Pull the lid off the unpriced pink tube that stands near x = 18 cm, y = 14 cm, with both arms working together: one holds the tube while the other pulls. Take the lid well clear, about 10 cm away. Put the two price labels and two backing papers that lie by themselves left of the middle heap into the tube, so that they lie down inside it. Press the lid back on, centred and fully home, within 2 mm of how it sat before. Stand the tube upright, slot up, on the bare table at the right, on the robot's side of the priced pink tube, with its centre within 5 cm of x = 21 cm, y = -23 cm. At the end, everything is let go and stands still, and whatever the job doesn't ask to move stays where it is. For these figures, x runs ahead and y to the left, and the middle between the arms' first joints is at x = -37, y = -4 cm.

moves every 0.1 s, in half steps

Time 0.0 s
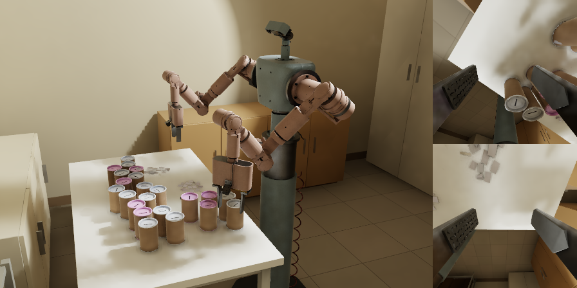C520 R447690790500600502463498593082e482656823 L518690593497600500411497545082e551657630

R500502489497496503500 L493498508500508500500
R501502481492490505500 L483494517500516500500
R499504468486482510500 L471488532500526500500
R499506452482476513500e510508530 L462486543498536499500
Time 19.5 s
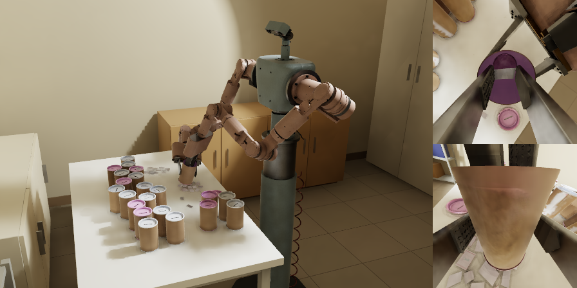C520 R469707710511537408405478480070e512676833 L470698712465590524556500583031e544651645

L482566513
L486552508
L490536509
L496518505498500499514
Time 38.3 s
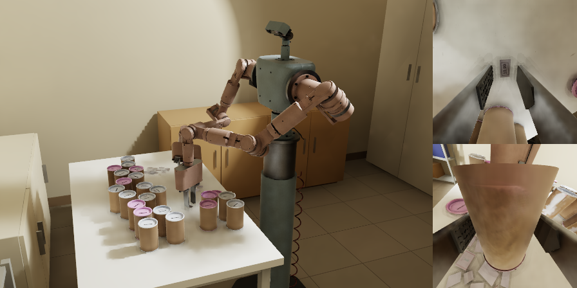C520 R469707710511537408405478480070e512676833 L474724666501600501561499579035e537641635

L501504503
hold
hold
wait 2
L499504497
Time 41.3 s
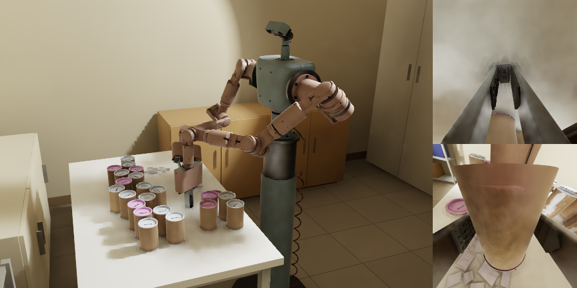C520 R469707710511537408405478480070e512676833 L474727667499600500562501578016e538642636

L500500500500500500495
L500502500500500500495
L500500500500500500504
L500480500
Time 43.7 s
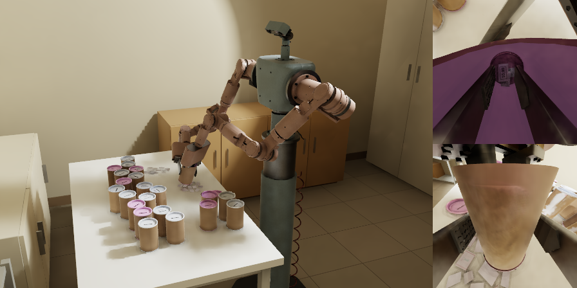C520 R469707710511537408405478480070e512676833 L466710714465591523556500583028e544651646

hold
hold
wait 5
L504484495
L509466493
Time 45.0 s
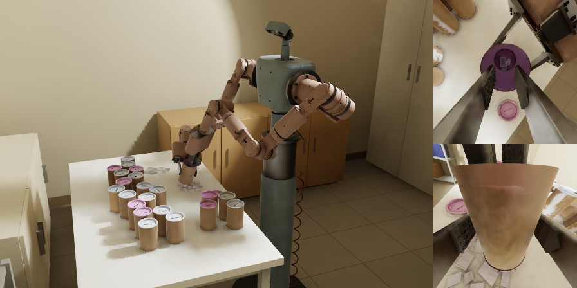C520 R469707710511537408405478480070e512676833 L474692709467592522557500582027e543650645

L576466456489502485500
L595516446482500474500
L597546447480500469518
L594556448478502468518
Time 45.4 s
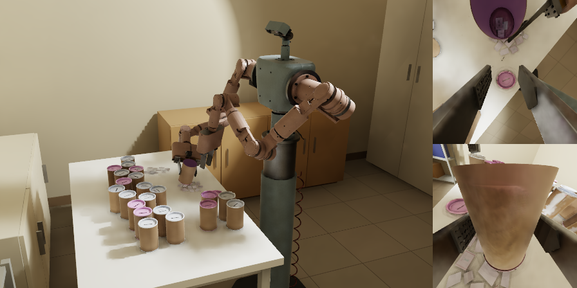C520 R469707710511537408405478480070e512676833 L493694699485598510557500582042e543650644

L572580461481500476524
L553600473487500482519
L529602485492500488525
L509596493495500492520
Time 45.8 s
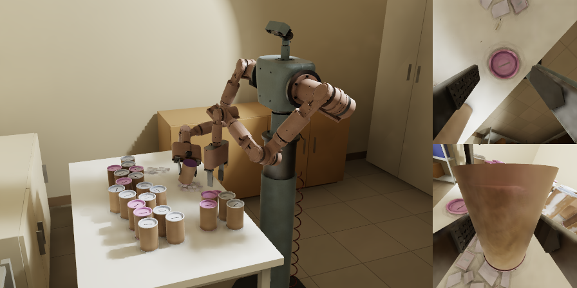C520 R469707710511537408405478480070e512676833 L503714695497600502557500582079e548656644

L501570496496498494506e526526523
L501546498e522522526
L503522503
L500504500
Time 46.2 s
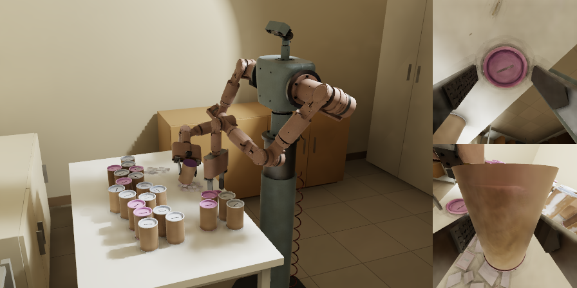C520 R469707710511537408405478480070e512676833 L503723694500600500556500583082e551659646

hold
hold
L500510500499500497500
L499518502
L499518502
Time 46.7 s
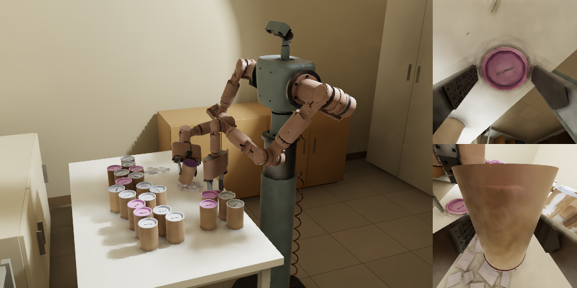C520 R469707710511537408405478480070e512676833 L503725694501600499556500583082e551659647

L500516500
L500512500e514512514
L501510498e515512516
L501506503500500500495
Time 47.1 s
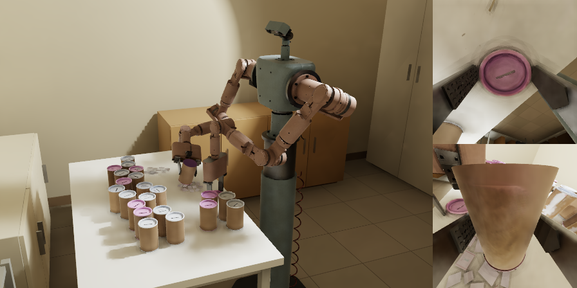C520 R469707710511537408405478480070e512676833 L502727694500600500557500582082e553661649

L500502500500500500495
L500500500500500500489
L500500500500500500489
L500500500500500500489
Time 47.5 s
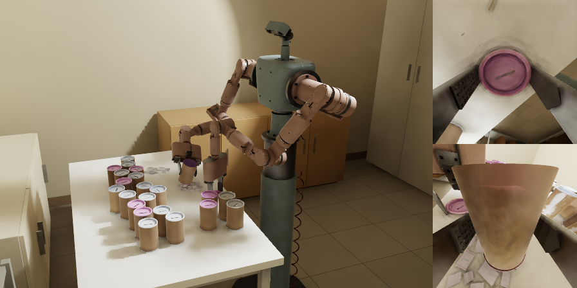C520 R469707710511537408405478480070e512676833 L503727694500600500557500582071e553661649

L500500500500500500489
L500500500500500500489
L500500500500500500495
L500500500500500500495
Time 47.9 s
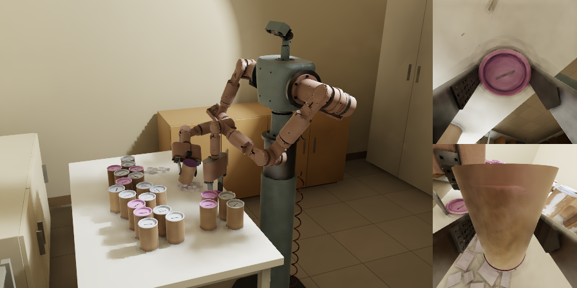C520 R469707710511537408405478480070e512676833 L503727694500600500557500582071e553661649

L500500500500500500495
L500500500500500500505
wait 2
L500484500
L500470500
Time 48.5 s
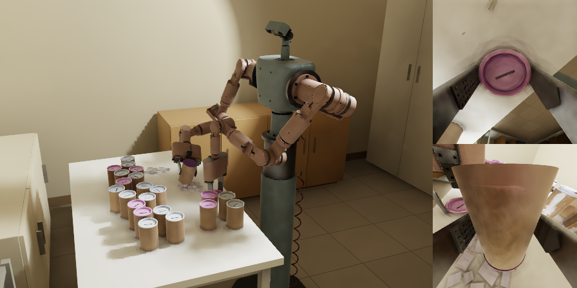C520 R469707710511537408405478480070e512677833 L503726694500600499557500582071e552660649

L498444499
L498422499
R507502481499500497490 L498402499
R514504463497500492490 L496390499
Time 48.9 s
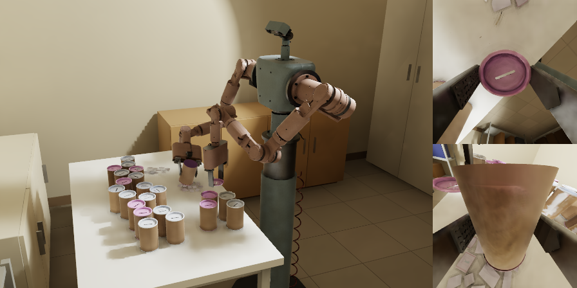C520 R470707709511537408405478480070e513677832 L503712694501600500556500583071e547655647

R529506428489500485490 L491392479
R541508402484500479490 L485398460
R549508386484500475490 L478432428
R547510385484500475490 L472468404
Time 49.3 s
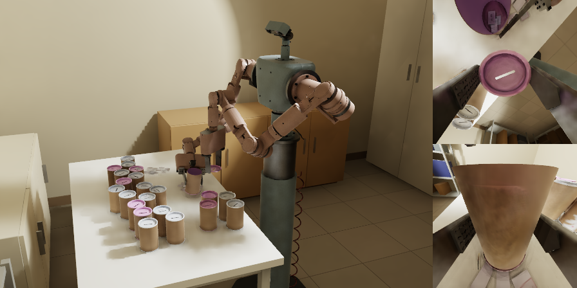C520 R478711689516526405402492481070e517679815 L500691684500600500558500582071e540645641

R539508408486500480490 L467496411
R531504428489500483490 L465512427
R517508460495500492490 L472518466
R507512481 L477522498
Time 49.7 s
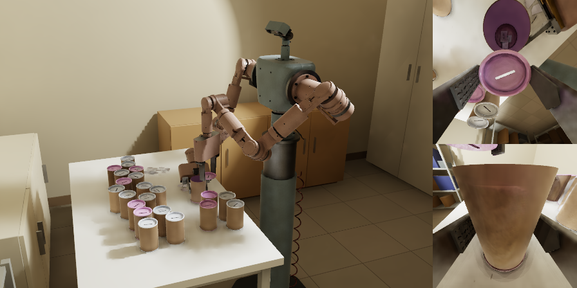C520 R483713677518518403402499482070e519679801 L494694672501600500557500582071e540644632

R502516494 L487512506e496492494
R501516498 L497502503e495492490
R500510500
hold
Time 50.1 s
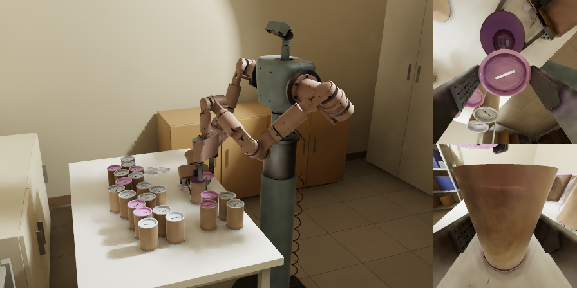C520 R483714676518517403402499482070e519678800 L493695673500600500557500582071e539643631

hold
hold
L488504508502508501500
L475510514502518501500
L464514521499526502500
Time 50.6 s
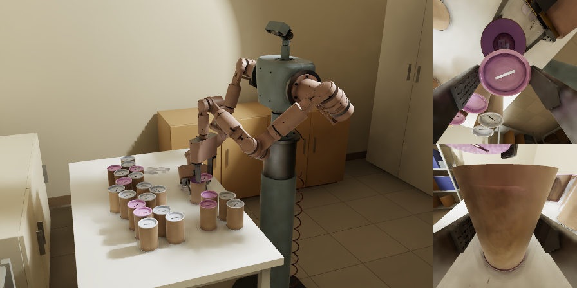C520 R483714676518517403402499482070e519678800 L490696674500600500562500578071e538642631

L456516526499530502500
L464514521500524500500
L478510513500514500500
L489512507
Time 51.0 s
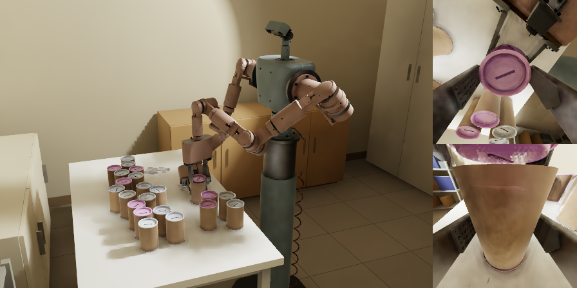C520 R483714676518517403402499482070e519678800 L483699678500600500575500566071e535637635

L497514503
L499508502
hold
hold
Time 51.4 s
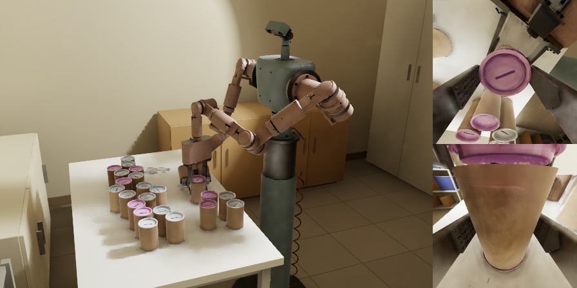C520 R483714676518517403402499482070e519678799 L483700679500600500575500566071e535636636

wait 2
L500504500500498500500
L501506498500494500500
L501506498500492500500
L501504498500492500500
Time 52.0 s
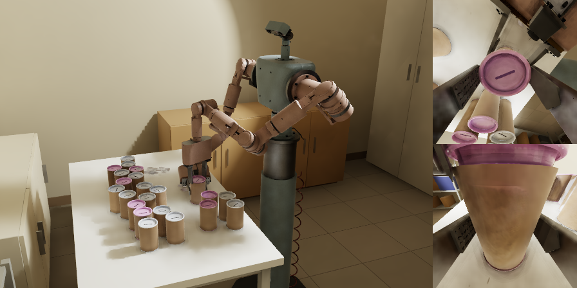C520 R483714676518517403402499482070e519678799 L483701679499600501574500568071e535637636

L501502498498490499500
L501502498498488499500
L500502500500488500500
L502504501500488500500
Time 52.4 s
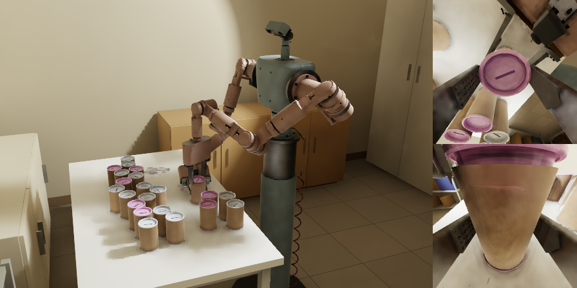C520 R483714676518517403402499482070e519678799 L483701679499600500567500574071e535637637

L503504499500488500500
L501502498500490500500
L500502500501490498500
L502504501501490498500
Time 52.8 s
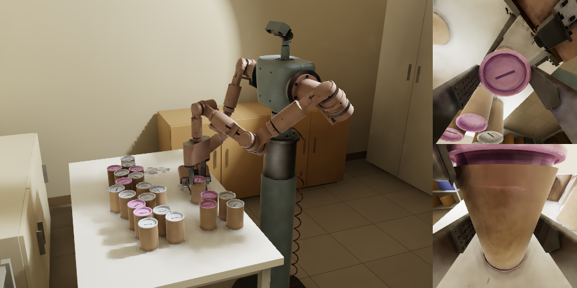C520 R483714676518517403402499482070e519678799 L483701679499600500561500579071e536638637

L502504501500492500500
L501504498500494500500
L501506498
L501508498
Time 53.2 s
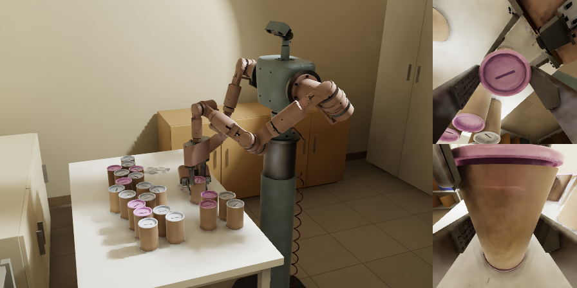C520 R483714676518517403402499482070e519678799 L483702679499600500558500582071e536639638

L503508499
L500506500
L500506500
hold
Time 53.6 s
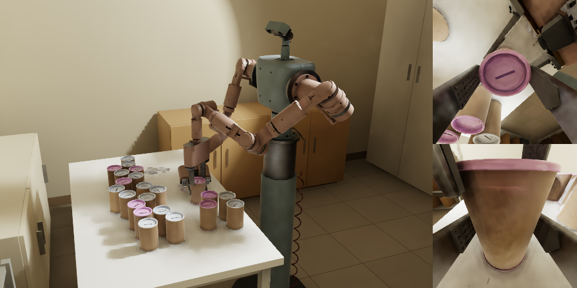C520 R483714676518517403402499482070e519678799 L482703679499600500558500582071e536639638

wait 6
L503498499
L503496499
L501498498500498500514
L501500498500498500512
L501500498500500500505
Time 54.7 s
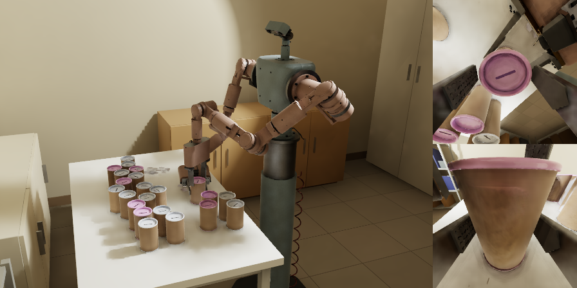C520 R483714676518517403402499481070e519678799 L483703679499600500557500582082e536639638

hold
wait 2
L500484500
L500468500
L511440487
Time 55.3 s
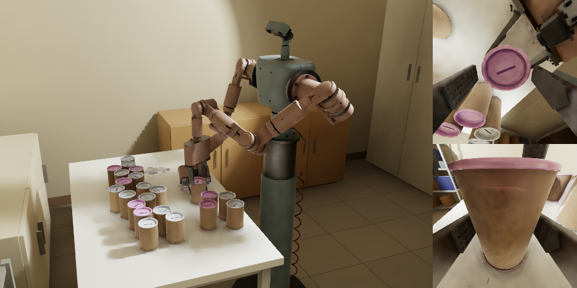C520 R483714676518517403402499482070e519678799 L484699678500600500557500582082e536638636

L519416473
L534426451
L550446429
L539466442
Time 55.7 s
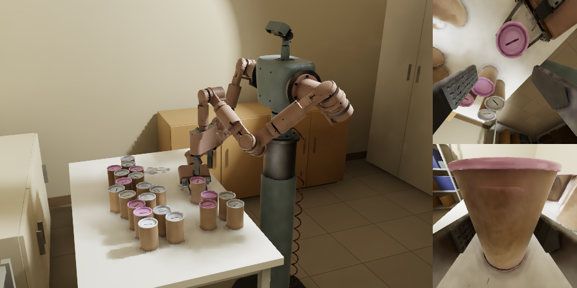C520 R483714676518517403402499482070e519678799 L491684668499600500557501582082e536637629

L526482460
L513492482
L504498495e499494487
Le497492490
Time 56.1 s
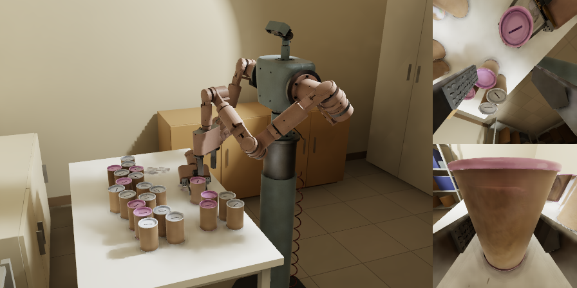C520 R483714676518517403402499482070e519678799 L494683664500600500557500582082e537638625

hold
hold
hold
R500480500
R500462500
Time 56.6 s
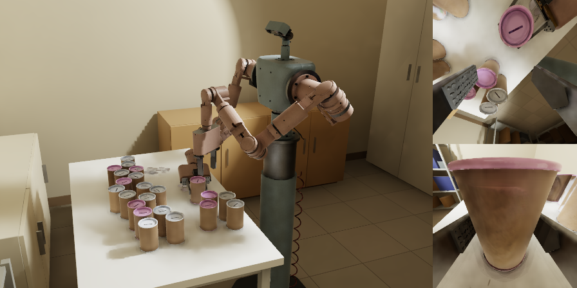C520 R483712675518518403402500482070e519678801 L494683664500600500557500582082e537638624

R480454518500502500490
R458452538
R429474563499504502490
R411496582500508500490
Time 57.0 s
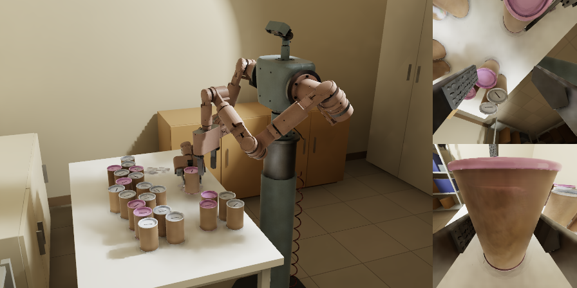C520 R473705685516517403401500484070e515678808 L494683664500600500557500582082e537638624

R401498587500510500490
R400502589500508500490
R402500585500508500490
R402498585500508500490
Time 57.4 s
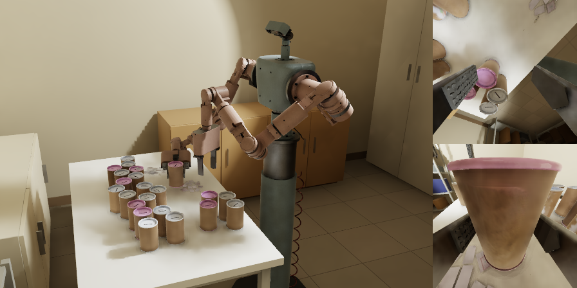C520 R453706703510517402400500490070e506674814 L494683664500600500557500582082e537638624

R404500586500508500490
R402500583500508500490e447468506
R431522559500506500490e450466485
R457540535
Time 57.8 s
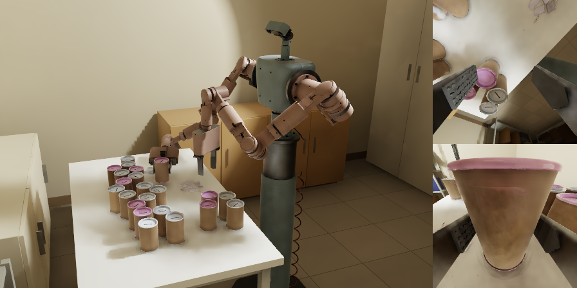C520 R436709718504518402400499495070e495668815 L494683664500600500557500582082e537638624

R479538516
R493522502
R499514497
R499510497
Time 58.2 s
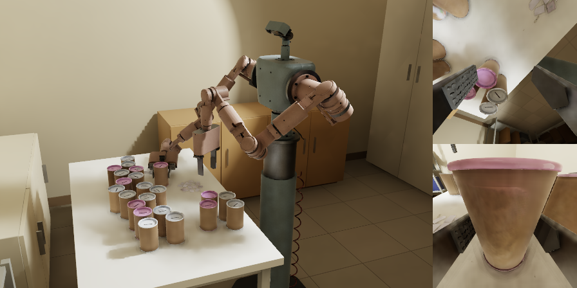C520 R435714719505517402400500495070e489663811 L494683664500600500557500582082e537638624

R498504499
hold
hold
hold
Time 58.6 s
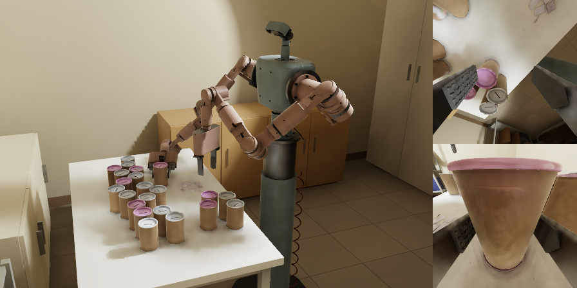C520 R434714719505517402400500495070e487661809 L494683664500600500557500582082e537638624

R500500500500500500514
R500500500500500500513
R500500500500500500506
hold
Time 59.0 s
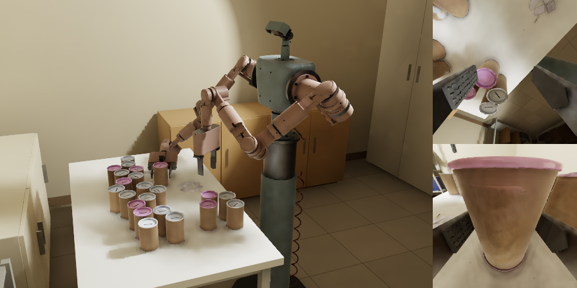C520 R434715719505517402400500495081e487661809 L494683664500600500557500582082e537638624

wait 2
R500496517
R497494535
R496490561
R498484580
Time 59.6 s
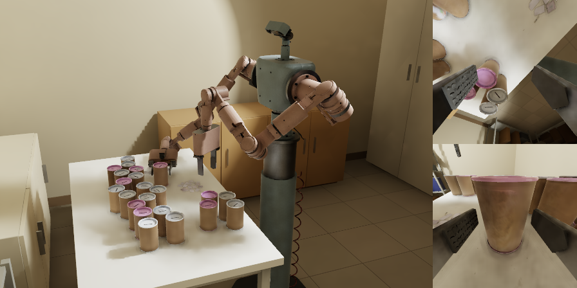C520 R434713725505517402400500495081e489663815 L494683664500600500557500582082e537638624

R496464578
R498452568
R501460549
R501468532
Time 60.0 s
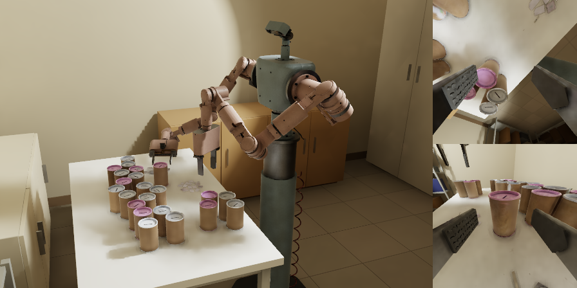C520 R433704740505517402400500495081e495667829 L494683664500600500557500582082e537638624

R501484515
R500498506
hold
hold
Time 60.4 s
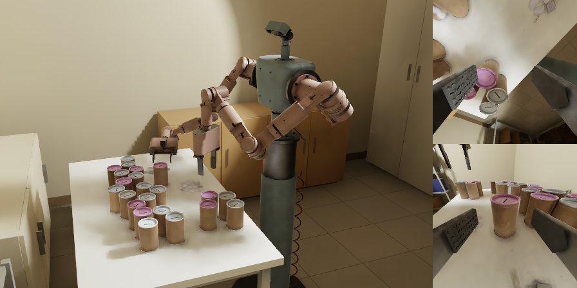C520 R433702740505517402400499495081e495667830 L494683664500600500557500582082e537638624

hold
hold
hold
hold
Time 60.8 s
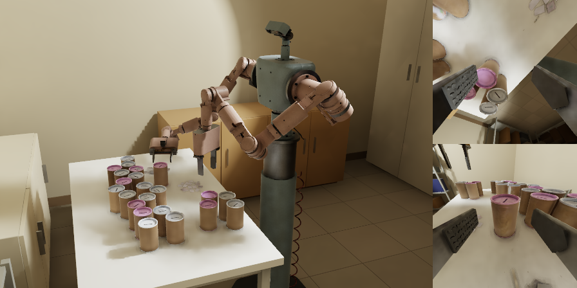C520 R433702740505517402400499495081e495667830 L494683664500600500557500582082e537638624

hold
hold
hold
hold
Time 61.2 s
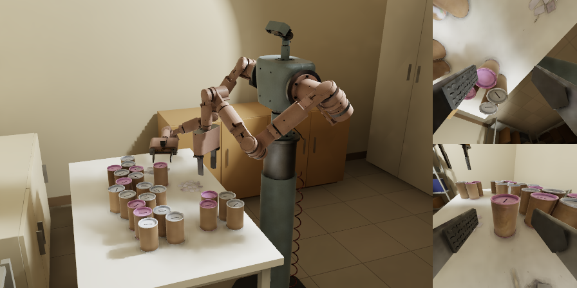C520 R433702740505517402400499495081e495667831 L494683664500600500557500582082e537638624

hold
hold
hold
hold
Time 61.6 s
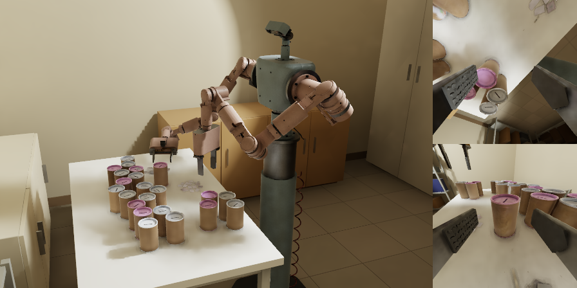C520 R433702740505517402400499495081e495667831 L494683664500600500557500582082e537638624

done
